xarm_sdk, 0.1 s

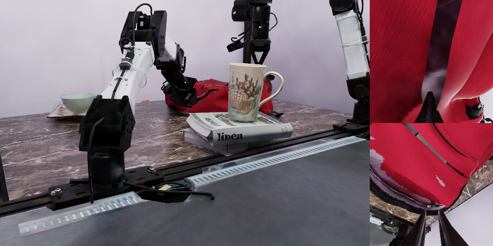R 334 -269 179, 10 -8 -99, 74 -66 12, 24. L 450 -69 37, 26 -66 -71, 17 -69 70, 0. Camera -552 563 269, 83 -49 -25, -51 -86 -1
right.set_servo_cartesian([333.6, -269.4, 179.2, 173.0, -0.4, 48.7])
right.set_gripper_position(221)
left.set_servo_cartesian([450.3, -68.7, 36.6, 135.3, -4.0, 17.4])
left.set_gripper_position(0)

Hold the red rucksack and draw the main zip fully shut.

right.set_gripper_position(228)
left.set_servo_cartesian([447.5, -77.9, 24.5, 136.0, -4.2, 17.0])
